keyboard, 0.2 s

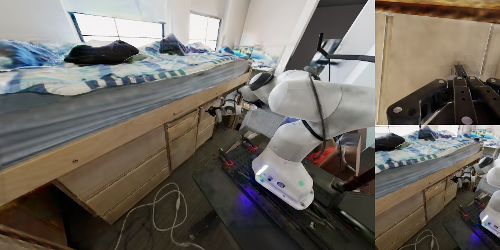R 224 613 1088, -79 36 50, -35 -93 10, 0. Camera 111, 2 59 81, 100 -4 0

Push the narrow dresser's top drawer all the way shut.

-
